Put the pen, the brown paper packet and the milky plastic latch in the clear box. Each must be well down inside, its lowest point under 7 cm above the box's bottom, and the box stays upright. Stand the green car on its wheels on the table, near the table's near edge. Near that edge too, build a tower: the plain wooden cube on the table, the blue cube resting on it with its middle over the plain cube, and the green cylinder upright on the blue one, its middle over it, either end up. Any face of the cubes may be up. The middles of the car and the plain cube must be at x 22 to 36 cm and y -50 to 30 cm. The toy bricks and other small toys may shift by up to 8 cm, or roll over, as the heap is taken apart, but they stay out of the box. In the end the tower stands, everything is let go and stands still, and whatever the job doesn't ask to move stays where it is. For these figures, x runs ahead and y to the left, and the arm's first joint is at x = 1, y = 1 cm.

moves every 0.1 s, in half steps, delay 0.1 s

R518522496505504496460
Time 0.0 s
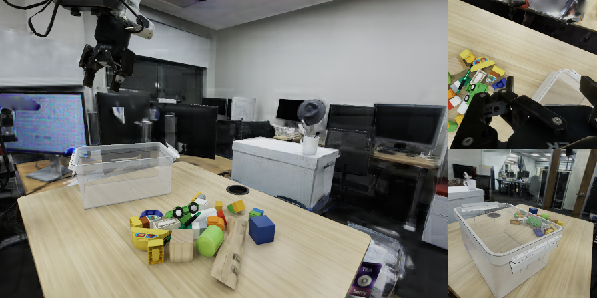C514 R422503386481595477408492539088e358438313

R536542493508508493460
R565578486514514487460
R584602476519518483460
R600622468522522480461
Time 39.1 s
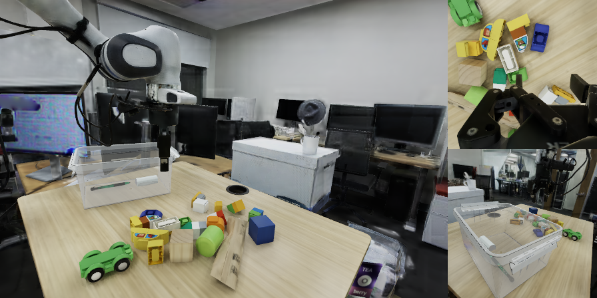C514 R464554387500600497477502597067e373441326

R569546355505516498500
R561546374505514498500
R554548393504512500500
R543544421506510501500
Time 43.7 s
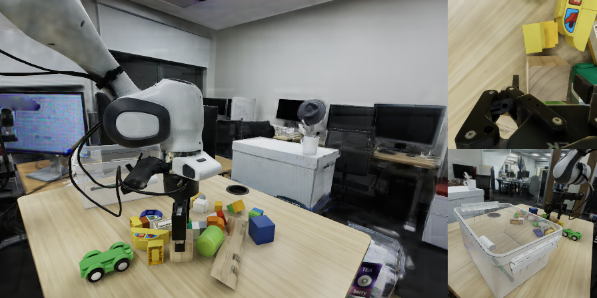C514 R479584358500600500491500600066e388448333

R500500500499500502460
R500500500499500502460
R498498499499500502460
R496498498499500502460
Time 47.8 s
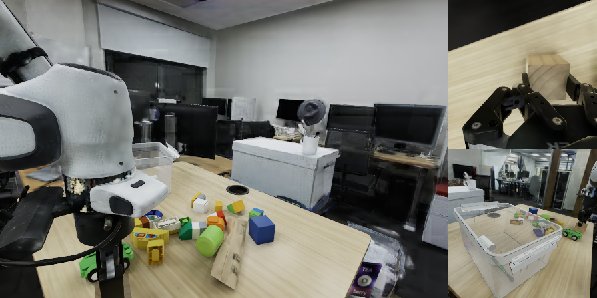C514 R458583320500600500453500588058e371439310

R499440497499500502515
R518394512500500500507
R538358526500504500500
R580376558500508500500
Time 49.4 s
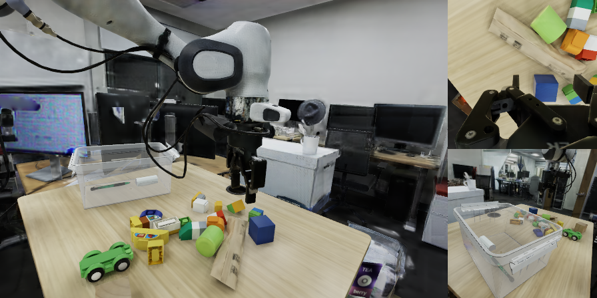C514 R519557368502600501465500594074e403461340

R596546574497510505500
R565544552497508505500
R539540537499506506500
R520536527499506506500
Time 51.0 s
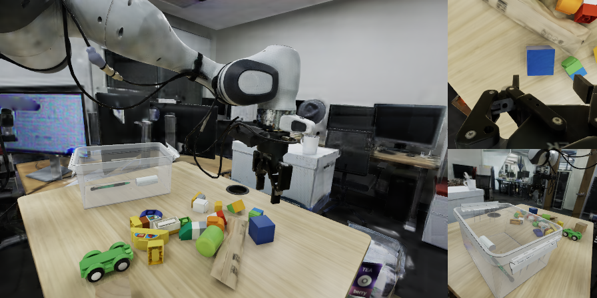C514 R530563376499600500469500595074e416476345

R494498499
R494498499
R494498499
R494498499
R494498499
R494498499
R494500499
R494502499
R496502500
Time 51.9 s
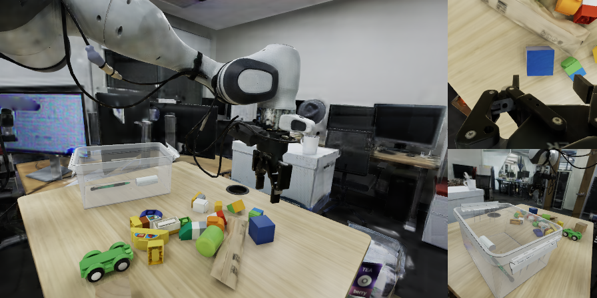C514 R529563375499600500469500595074e415476345

hold
hold
hold
hold
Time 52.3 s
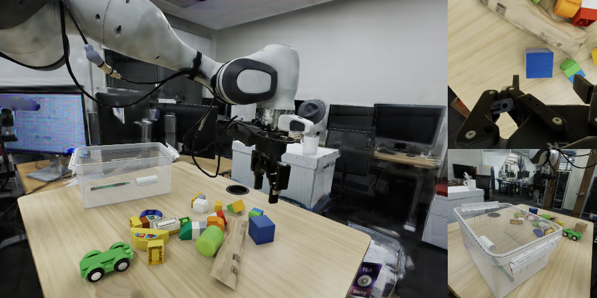C514 R528563376499600500469500595074e415475345

R504500500
R505500498
R504528500
R503554499
R502578501499498497500
R503592504
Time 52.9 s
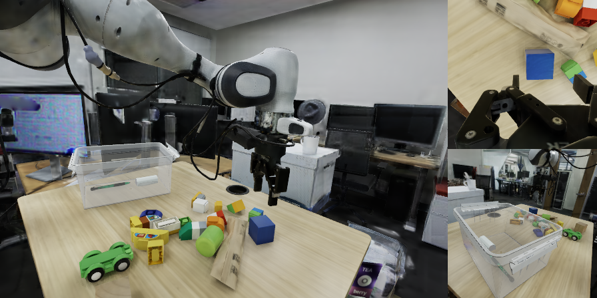C514 R528569375499600500469500595074e415476345

R507592504
R510588503
R512574502
R512564502
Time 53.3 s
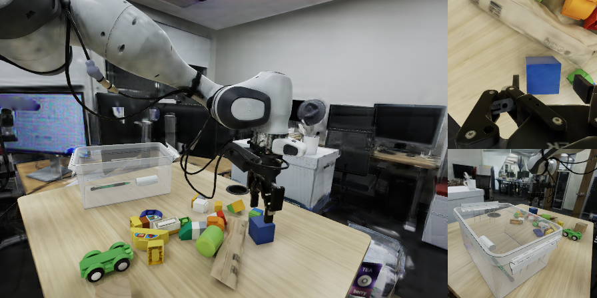C514 R527579375499600499469500595074e416478346

R514550503
R514542503
R514530503
R514522503
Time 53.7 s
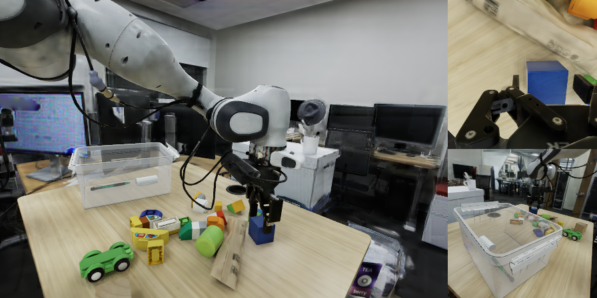C514 R527584375499600499469501595074e417480347

R514516503
R514512503
R512510502
R512508502
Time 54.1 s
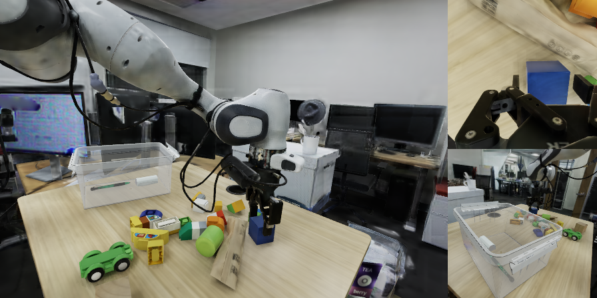C514 R527586376500600500469500595074e417481347

R511504501
R511500501
R508498502
R504498502
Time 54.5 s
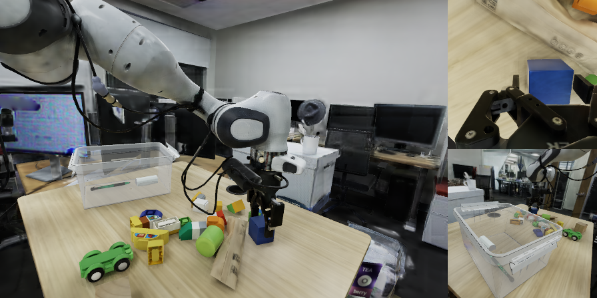C514 R529586376500600500468500595074e418482347

hold
R497500501
R496500500
R496500500
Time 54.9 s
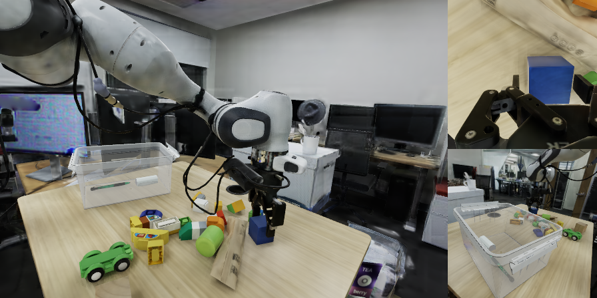C514 R529586376500600500468500595074e418483347

R494500499
R494498499
R496498500
R496498498
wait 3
R498498499500498500460
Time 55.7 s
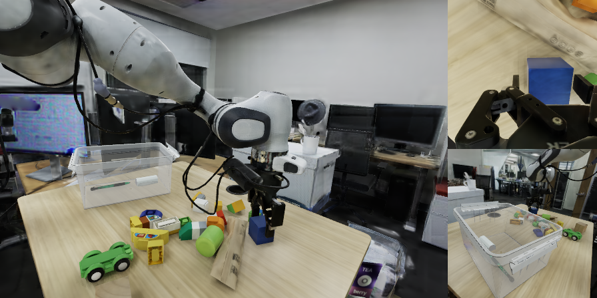C514 R529587376500600500468500595074e418483347

R498496499500498500460
R498496499500498500460
R498496499500500500460
R498496499500500500460
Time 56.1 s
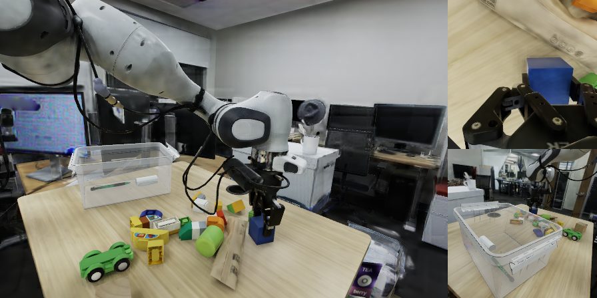C514 R529587376500600500468500595052e418483347

R498496499500500500460
R498468499500500500460
R498442499
R487396491500496500490
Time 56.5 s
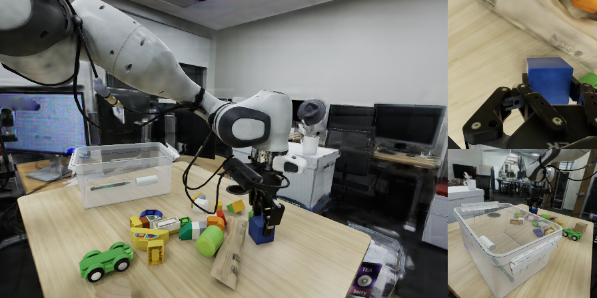C514 R529583376500600500468499595052e417480346

R476362478500492500490
R437370445498488499490
R399394414497488501490
R358442390497488501490
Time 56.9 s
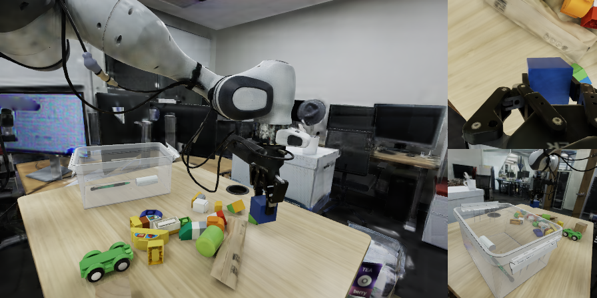C514 R526566372500600501464499593052e412471343

R331476379497488501490
R321498378498488499490
R315506380499488497490
R316504382499488497490
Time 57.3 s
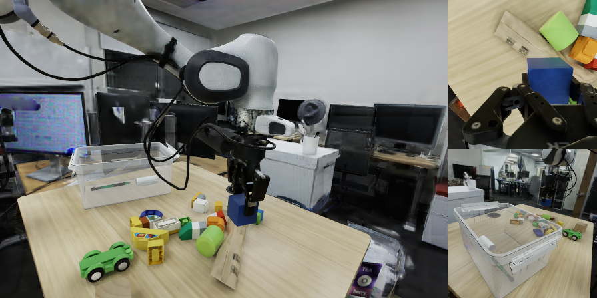C514 R507563355498600499459500591052e398455335

R318500383502488496490
R323496386503488495490
R326494388504490493490
R331494396505492491490
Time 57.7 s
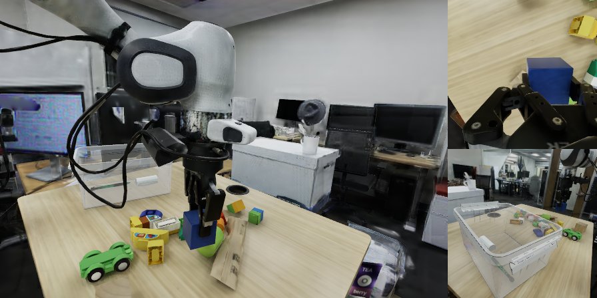C514 R484564337496600497454501589052e382444322

R339494402507496492490
R360502418508498490490
R383510431508502490490
R422528459508502490490
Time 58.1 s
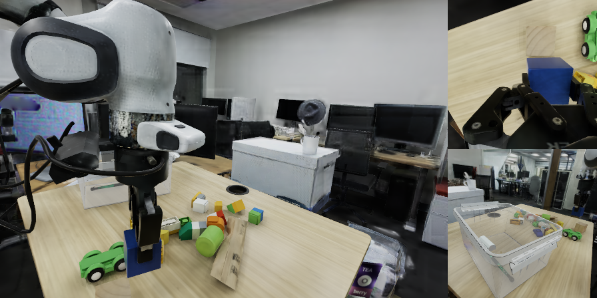C514 R464564322496600498451500587052e367439308

R455544482505504491490
R481550497502502492490
R496552498499502493490
R505540498499502493490
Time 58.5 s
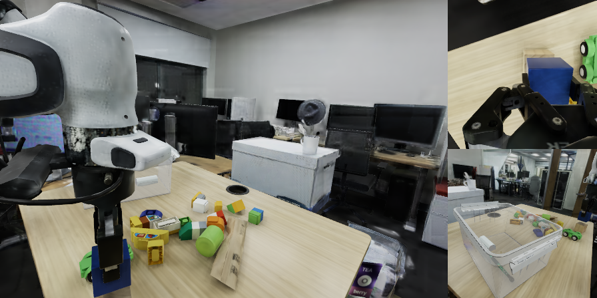C514 R457570320497600500452499588052e362438304

R509528496500502496490
R511516497
R512510500
R513506501501502494490
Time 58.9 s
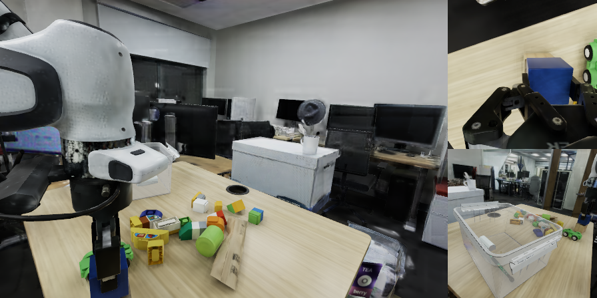C514 R457572320497600499452500588052e363438305

R513506501501502494490
R509506500
R504506500
R500506500
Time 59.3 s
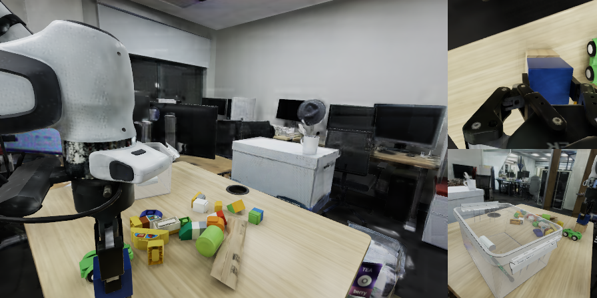C514 R458573320500600500452500588052e364438305

hold
hold
hold
hold
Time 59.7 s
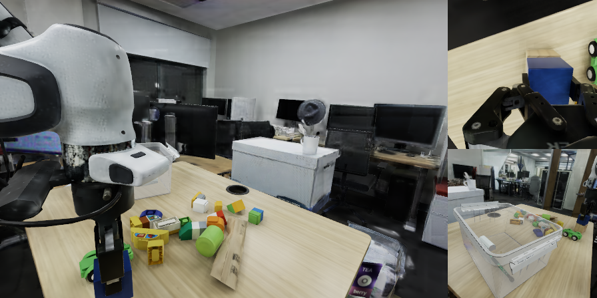C514 R458573320500600500452500588052e364438305

hold
R499498502500502500526
R499496502500502500526
R499496502500500500526
R499496502500500500519
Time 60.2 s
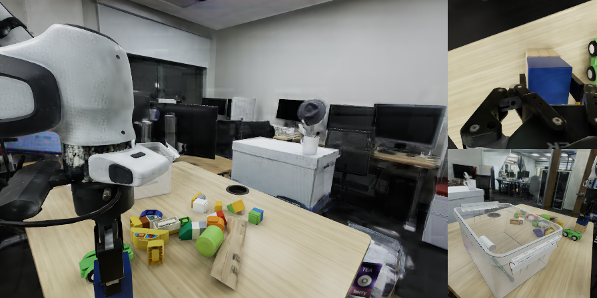C514 R458573320500600500453500588072e364438305

R499470502500500500510
R499442502
R529422518498486504500
R555408533493472508500
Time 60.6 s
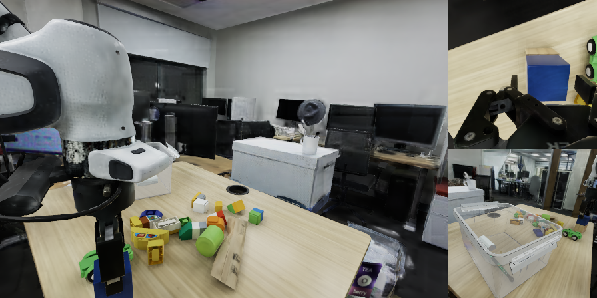C514 R460568321500600500451500587078e364438305

R595432555490452515500
R624464573485438519500
R646504583480428523500
R662536587477424526500
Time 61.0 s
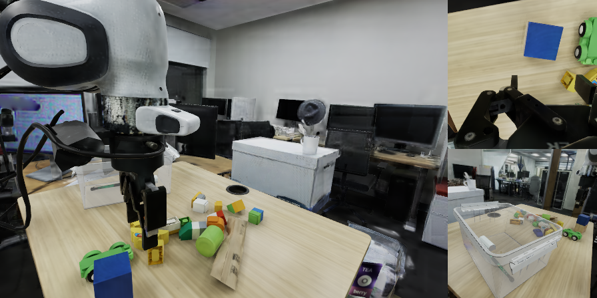C514 R475558332497600497429500571078e373441314

R666558585474424527500
R662568583474426527500
R647568572479434525500
R630564563483440523500
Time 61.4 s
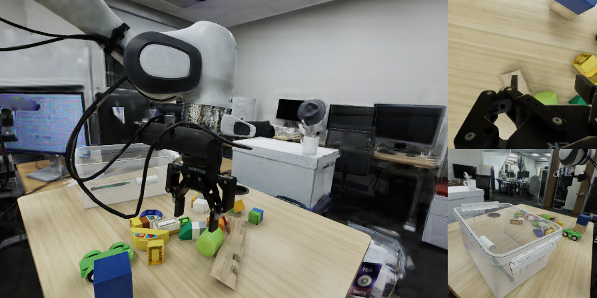C514 R493564343492598485411500546078e390449330

R605554546488452521500
R584544535492462518500
R555530521497476514500
R533518511499484511500
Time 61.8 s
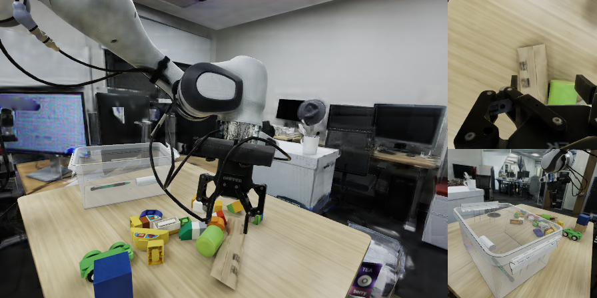C514 R506571349490597476404497527078e402460340

R515510506500492509500
R505504503501494510500
R501504503502496508500
R501506503502496508500
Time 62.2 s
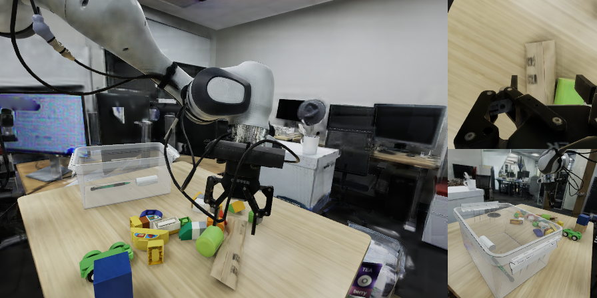C514 R508571349490596476403496525078e405463342

R501508503502498505500
R501508503
R501506503
R501502503
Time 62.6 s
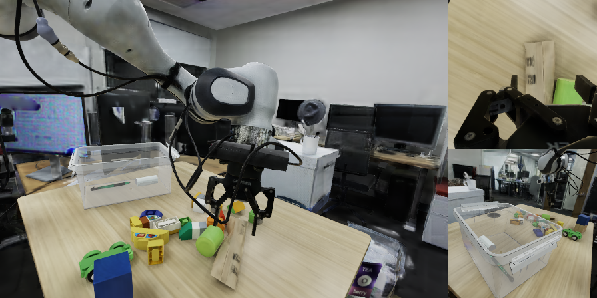C514 R508572349487596476403493524078e407464341

hold
hold
hold
hold
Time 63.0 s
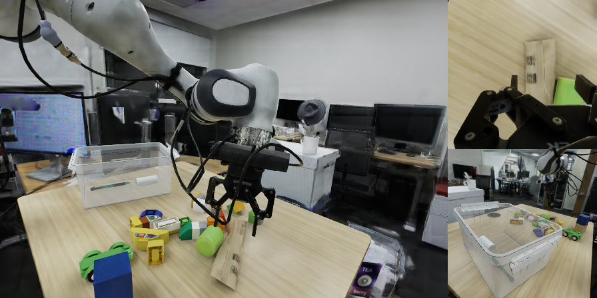C514 R508573349487596476403493524078e407464342

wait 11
R494522494500498500500
R491546488500494500500
R489568483500494500500
R492584482501492498500
R495586484501494498500
R499582486
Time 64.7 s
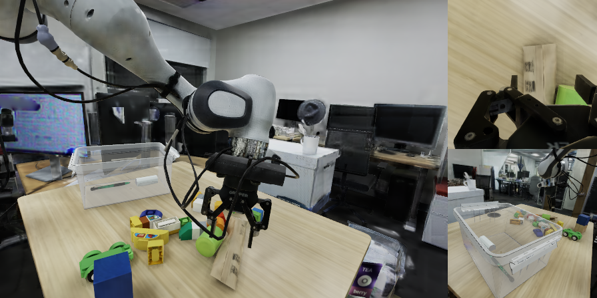C514 R505580347487596475403492523078e408465342

R500572491
R504562493
R505552496
R505544498
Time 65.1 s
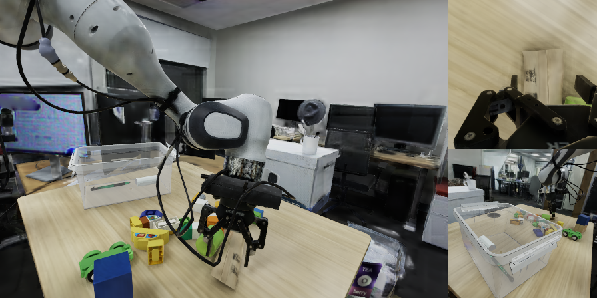C514 R504589344487596475403492523078e409467343

R506532501
R508524502
R507518504
R509516505
